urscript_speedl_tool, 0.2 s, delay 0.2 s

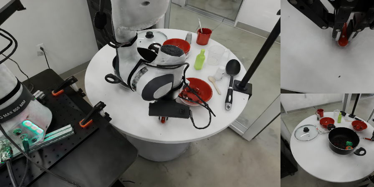R 75 610 384, -1 100 -4, 99 1 -12, 16. Camera 625, -3 76 65, 100 4 0

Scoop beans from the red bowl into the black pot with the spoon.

speedl(in_tool([0.000, 0.002, -0.001, 0.00, 0.00, 0.00]), a=5)
rq_move(139)
